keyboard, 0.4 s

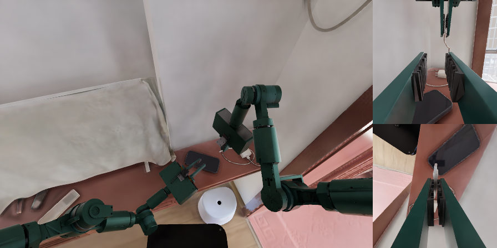R 154 643 369, -4 100 1, -56 -3 83, 5. L 55 704 325, 79 -22 57, 59 1 -81, 22. Base. Camera 832, -1 79 61, 100 1 0

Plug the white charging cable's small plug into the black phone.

R> a2 r15 s18 k3 e6 j2 x5 L> x1
